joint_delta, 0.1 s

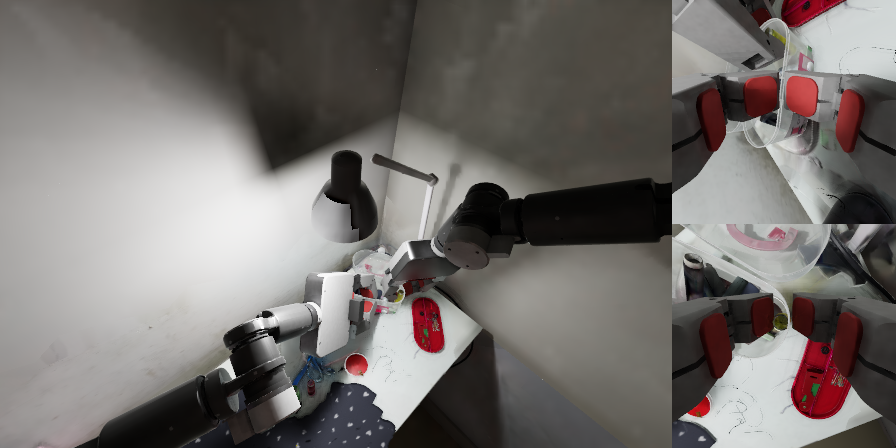R joints -13 90 143 53 94 -39 -130, 524 -175 38, 22 14 -97, 16 -98 -11, 16. L joints -94 -117 153 -72 27 55 38, 491 -103 65, 53 -52 -67, -73 12 -67, 0. Torso joints 117. Base. Camera 77 -1 757, 69 -2 -72, -1 -100 1

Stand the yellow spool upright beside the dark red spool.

R503499501501501499499499 L500500500500501500499500 B500500500
